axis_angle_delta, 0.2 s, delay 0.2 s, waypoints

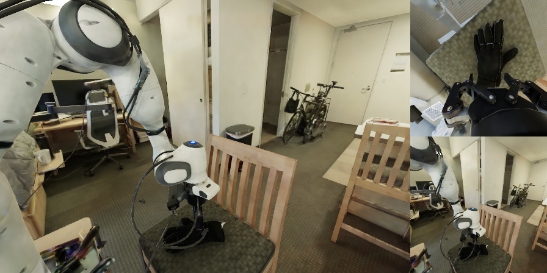R 459 6 101, -3 -1 -100, 53 85 -2, 87. Camera 162 -405 658, 61 71 -34, 75 -66 -3

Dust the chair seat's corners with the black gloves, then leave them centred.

position: 1.5 0.1 1.3; rotation: 0.21 -0.66 0.72 1.7; gripper: 8.8
